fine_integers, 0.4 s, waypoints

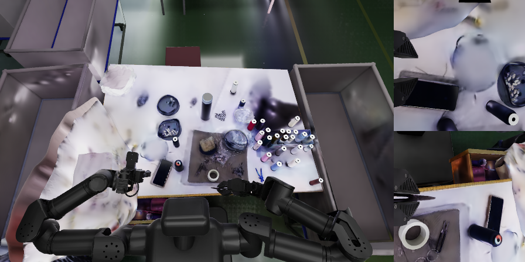R 209 -176 371, 9 58 -81, 99 -16 0, 12. L 307 229 380, 30 -5 -95, -18 -98 0, 31. Camera 64 -36 1487, 39 -2 -92, -4 -100 1
20906,-17575,37082,-20274,-17274,-6535,1203,30695,22895,37979,30638,-2789,4821,3131

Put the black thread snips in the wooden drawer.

17783,-2354,37048,-19425,-17987,-6382,0,30688,22871,37972,30635,-2802,4809,3137
